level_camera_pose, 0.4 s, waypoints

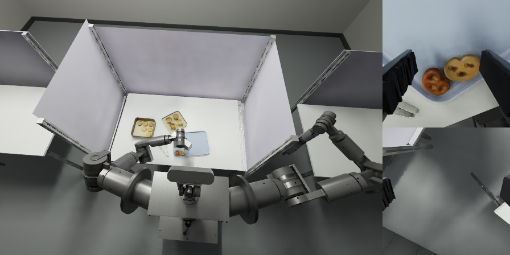R 635 1057 392, 0 100 1, 81 -1 58, 96. L -60 1364 521, 0 100 1, 81 0 -59, 56. Camera 1428, 1 89 46, 100 -1 0
R659764348500600501581499558096 L485841380500600501581500441056

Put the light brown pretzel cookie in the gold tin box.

L487842374500600500580500440056
